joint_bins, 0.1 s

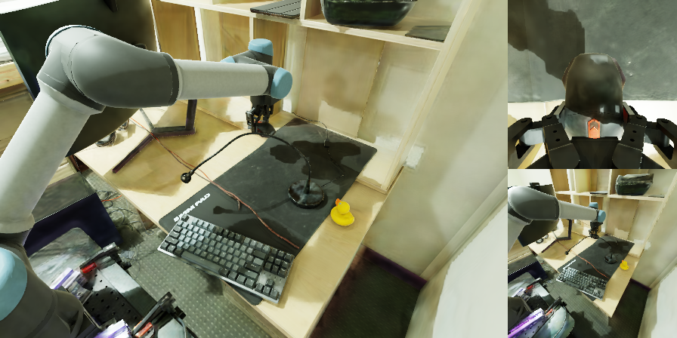R joints -188 -41 57 -107 -90 85, 811 27 136, 1 0 -100, -100 5 -1, 58. Camera 106 -467 668, 61 45 -65, 60 -80 0

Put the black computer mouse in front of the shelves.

134 133 126 126 128 132 54
